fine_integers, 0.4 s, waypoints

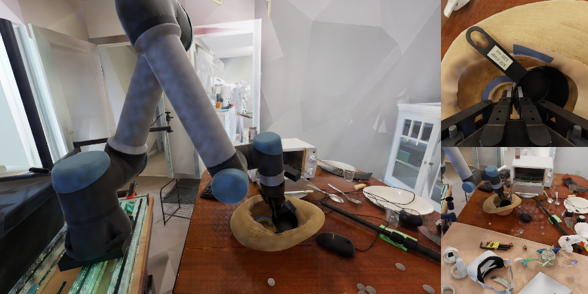R 538 -5 93, 24 18 -95, 30 -95 -11, 6. Camera 230 -480 492, 23 93 -27, 97 -26 -5
53820,-454,9304,-29360,-4230,-3999,565

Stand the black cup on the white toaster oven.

53081,1701,17303,-29377,-4251,-4059,0
